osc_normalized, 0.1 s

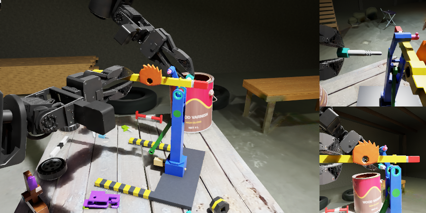R 449 -7 285, 71 71 0, 0 1 -100, 16. L 624 55 261, 64 -44 -63, -55 30 -78, 21. Camera 424 -588 467, 16 90 -41, 99 -17 0

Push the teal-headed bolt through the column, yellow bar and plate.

[0.011, 0.010, -0.014, 0.000, 0.000, 0.000, 1.00, 0.000, 0.000, 0.000, 0.000, 0.000, 0.000, 1.00]
